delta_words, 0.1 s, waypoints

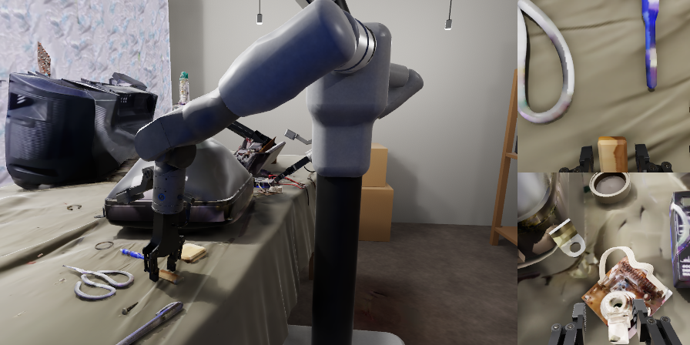R 74 306 1303, -82 57 4, 16 17 97, 41. L -195 341 643, -14 99 9, 53 0 85, 37. Camera 359, 0 21 98, 100 0 0

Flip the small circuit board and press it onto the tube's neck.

R right 9 down 7 near 1 tipaway 8 cw 3 open 1 L right 0 tipaway 0 open 1
